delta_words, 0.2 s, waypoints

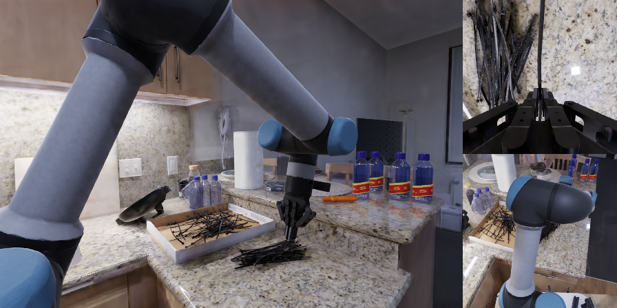R 159 264 606, -21 97 -12, 52 0 -86, 5. Camera 365, 0 7 100, 100 2 0

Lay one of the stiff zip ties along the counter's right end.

R right 7 up 8 near 3 tipright 1 close 5
